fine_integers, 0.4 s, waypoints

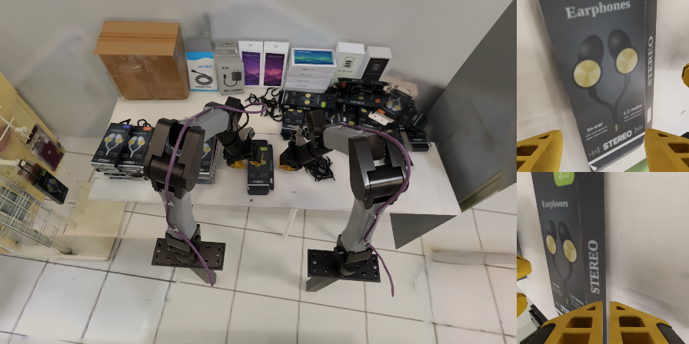R 308 -34 50, -3 66 -75, -3 -75 -66, 0. L 294 73 66, -11 -46 -88, -2 -89 46, 51. Camera -176 28 894, 47 2 -88, 7 -100 2
30775,-3368,4976,-24162,255,564,0,29425,7252,6621,26565,-604,-1372,5058

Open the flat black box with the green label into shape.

30756,-3328,5009,-24132,268,584,0,29062,7326,6607,26594,-645,-1607,4968
